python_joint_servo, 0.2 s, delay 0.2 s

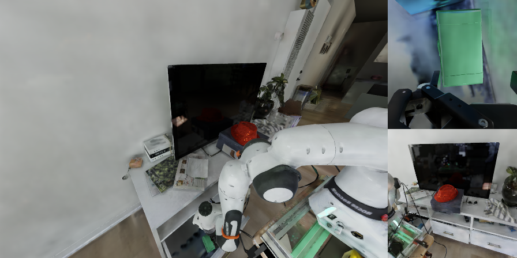R joints 54 100 -1 -80 -5 171 -25, 317 -226 183, -17 11 -98, 8 99 10, 87. Camera 579 -36 1157, -40 -75 -53, -89 45 4
arm.servo_j([0.941, 1.754, -0.024, -1.400, -0.096, 2.984, -0.444])
arm.gripper.move(0.087)

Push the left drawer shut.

arm.servo_j([1.148, 1.566, -0.062, -1.403, -0.081, 2.681, -0.367])
